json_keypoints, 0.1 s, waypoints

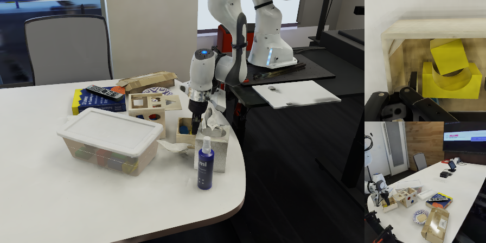R 397 254 27, 4 -6 -100, 33 94 -5, 76. Camera 746 1370 786, -22 -83 -52, -97 25 1
{"arm": {"points": [392.6, 261.9, 146.2, 381.5, 208.9, 28.8, 413.3, 299.5, 24.3]}}

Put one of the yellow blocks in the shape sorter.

{"arm": {"points": [393.5, 261.2, 146.2, 391.3, 233.6, 27.6, 405.2, 273.4, 25.6]}}
